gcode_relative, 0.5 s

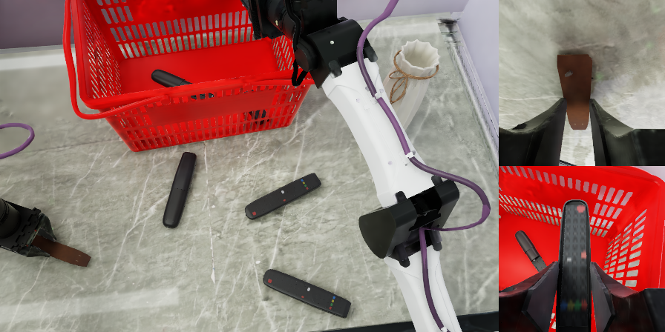R 616 -26 271, 85 38 -37, 41 -91 0, 35. L 275 391 17, 0 -1 -100, 94 -35 0, 28. Camera 14 0 870, 44 0 -90, -1 -100 0

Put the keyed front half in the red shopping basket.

T1 G91 G1 X-0.1 Y0.7 Z-0.9 A0.4 B-0.3 C-0.1 S54.0
T2 G91 G1 X0.0 Y0.0 Z0.0 A0.0 B0.0 C0.0 S56.2
